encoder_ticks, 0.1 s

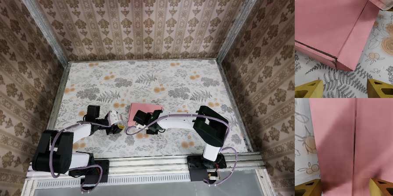R joints 61 104 61 -39 20 -22, 215 -36 32, 37 -5 -93, 92 -14 37, 45. L joints -9 77 20 -1 48 50, 222 146 50, 23 -79 -57, -96 -29 1, 39. Camera -146 25 935, 52 -3 -86, -5 -100 1
2747,3231,2746,1605,2279,1796,45,1950,2925,2275,2039,2592,2615,39

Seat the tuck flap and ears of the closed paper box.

2722,3236,2771,1567,2216,1762,40,1950,2925,2275,2039,2592,2615,40
